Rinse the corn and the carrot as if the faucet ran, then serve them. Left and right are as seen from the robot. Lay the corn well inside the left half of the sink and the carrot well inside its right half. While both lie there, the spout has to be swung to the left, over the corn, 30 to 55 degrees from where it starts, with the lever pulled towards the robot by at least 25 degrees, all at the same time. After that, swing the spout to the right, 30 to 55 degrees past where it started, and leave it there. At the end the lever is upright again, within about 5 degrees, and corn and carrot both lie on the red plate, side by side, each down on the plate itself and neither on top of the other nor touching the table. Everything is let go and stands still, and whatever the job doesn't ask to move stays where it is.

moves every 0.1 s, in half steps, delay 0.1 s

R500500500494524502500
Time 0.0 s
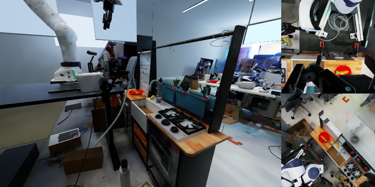C518 R435453474477597504451485586088e332385457

R500500500488550502500
R501500502482574503500
R501500504478592504500
R501500504478590504500
R501500504480582504500
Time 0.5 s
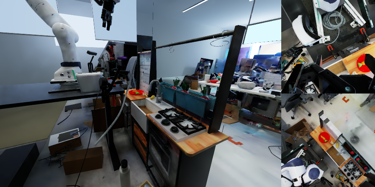C518 R434453474477597504511499599088e332384463

R518522511487558500500
R535548519495536497500
R529544514499518498500
R527540515499520498500
R532538517498528494500
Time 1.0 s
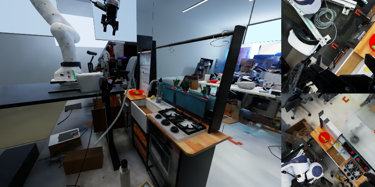C518 R440460477479598506550506586088e336382469

R530546518497522497500
R532552517498524499494
R537546518497532497494
R529540514497522497495
R530546516497522497500
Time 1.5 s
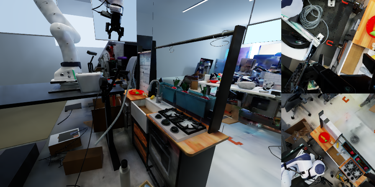C518 R448471481483598508570506571082e342380471

R537544518498532494500
R529542514499522496500
R528546517498522499500
R535544519497532497500
R530540516497522497500
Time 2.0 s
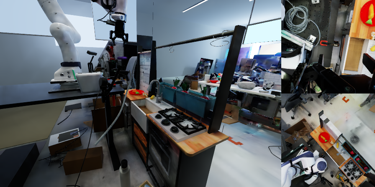C518 R457483485489599509587505549082e351379473

R529544514497522497494
R536542514499530496494
R529540514499522496495
R530546516497522497500
R534544517496530495500
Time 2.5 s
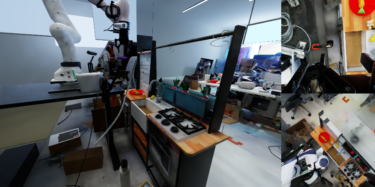C518 R464494488494599509596503529076e362378475

R528542517497522497500
R530546516499522498500
R536542514499530496500
R532542515497524497500
R532550517499520496493
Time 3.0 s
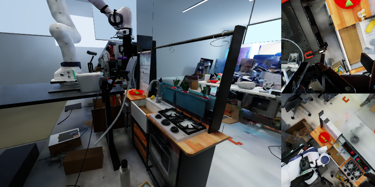C518 R472506493498600508600501506076e373378476

R538546514498524494493
R538554516500524494495
R539560518501522496500
R541556517502520493500
R543558516502518493500
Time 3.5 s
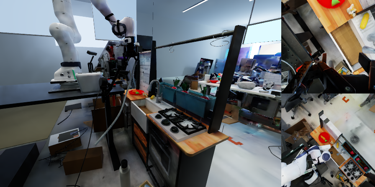C518 R480518496504600509599497487069e386381476

R527542515502512493500
R528542510502510493495
R533546511504514493495
R541564517506514492500
R531548512504508493500
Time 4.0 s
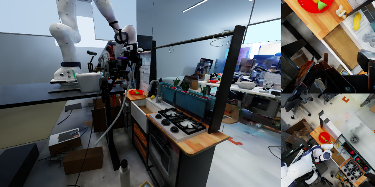C518 R488530499512599510596491474064e400386477

R530540510506506492500
R533544511507508489500
R540566515509508487500
R528552510505504490500
R528540510506502492500
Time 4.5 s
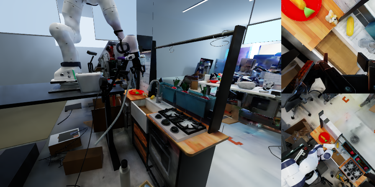C518 R496544501521597514593485466064e415396476

R535542510509504489500
R541564511511504486500
R527554506507502489500
R528542510507502489495
R534540515509502489495
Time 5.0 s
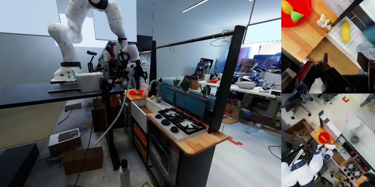C518 R505557504531593520590478462064e429411469

R539564511511502486495
R530550503505502490500
R531540507504502493500
R533542513505502494500
R540562509506502492500
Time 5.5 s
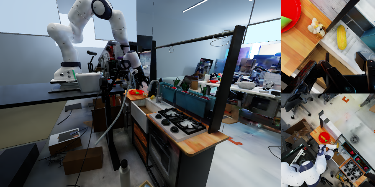C518 R512568505538589524587474459059e436424463

R530552501504500493500
R526532503
R523522506
R522530504
R516530499
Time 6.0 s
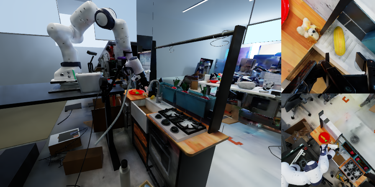C518 R519580506541588526586472458059e441438461

R515520500
R511514503
R509514502
R509516502
R511514501
